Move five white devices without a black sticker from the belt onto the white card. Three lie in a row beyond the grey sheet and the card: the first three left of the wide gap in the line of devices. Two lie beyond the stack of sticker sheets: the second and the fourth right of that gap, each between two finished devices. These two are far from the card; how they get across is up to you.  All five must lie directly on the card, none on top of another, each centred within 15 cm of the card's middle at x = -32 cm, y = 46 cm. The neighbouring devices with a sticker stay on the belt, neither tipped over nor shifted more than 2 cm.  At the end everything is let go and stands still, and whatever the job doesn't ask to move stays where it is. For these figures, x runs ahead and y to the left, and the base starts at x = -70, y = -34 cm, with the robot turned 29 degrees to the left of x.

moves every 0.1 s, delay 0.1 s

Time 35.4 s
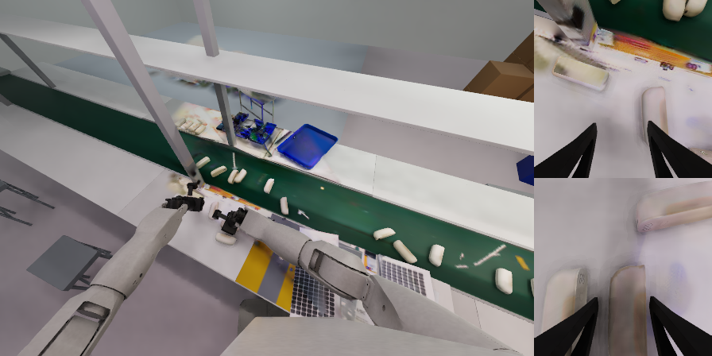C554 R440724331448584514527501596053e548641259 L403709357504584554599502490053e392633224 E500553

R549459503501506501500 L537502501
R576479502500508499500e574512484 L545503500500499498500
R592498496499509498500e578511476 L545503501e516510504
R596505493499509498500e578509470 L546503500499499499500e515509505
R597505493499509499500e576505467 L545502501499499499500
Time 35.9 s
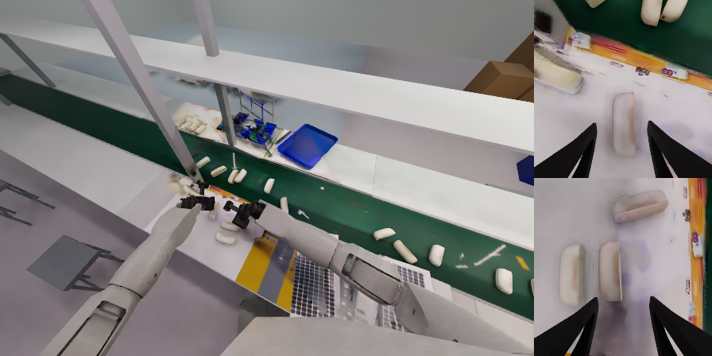C554 R460709333448583520535499594053e571644255 L419710357503584554600501492053e399638224 E500553

R599504494499510499500e575501466 L542498505501498499505
R601504495499510499500e573496465 L546498505501499498505
R603506493499510499505e572493463 L546501502500499498505
R602506492499510499505e569489462 L545501501e519508507
R600506490499510499500e566486461 L546501501500499499500e518507509
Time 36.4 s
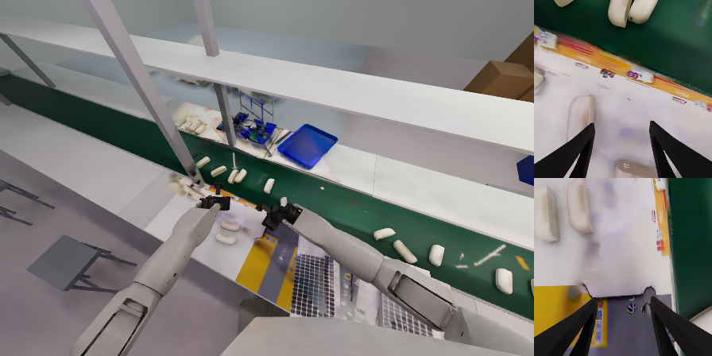C554 R497709332451583525546500589056e599644243 L438711358501584554600501495058e409643226 E500553

R598506488500509499500e562483461 L545499503
R596506486500509498500e558480461 L541497506501498499500
R593506485499509498500e554477462 L545499504
R589506483499508499500e550475463 L547501502500499499500
R584506482499508499500 L547501501e523506510
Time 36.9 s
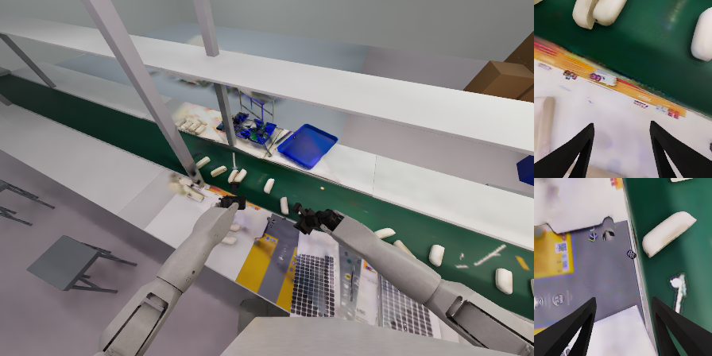C554 R537710329455583533559500581058e624636228 L457710359501584555600501498059e419647230 E500553

R580506480499507498500 L546500502500499499500e521504512
R576506479498507499500 L543499504500498499500
R576505479499507499505 L538498506501497500505
R577504479499507499505 L546499504501499499505
R578505477499507498500 L548500501500499498500
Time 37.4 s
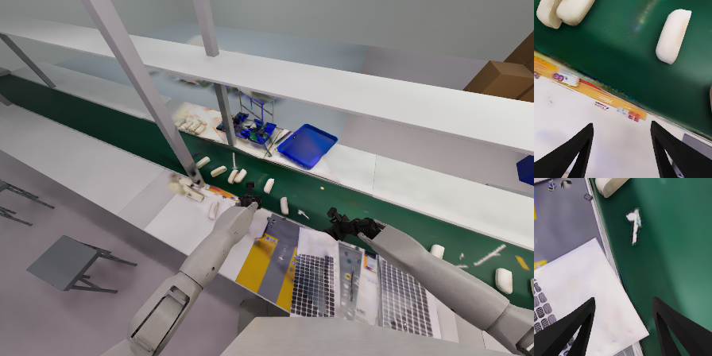C554 R574710323459583538568500573061e642623214 L476711360498584555600501501062e431650234 E500553

R578505477498507498500 L546501501
R577506476498507499500e523469475 L544500502500499499500e531503509
R577505475499507499500e520470476 L543499503
R577506472499508499500 L543499503500498499500
R577508468497508499500 L542499503
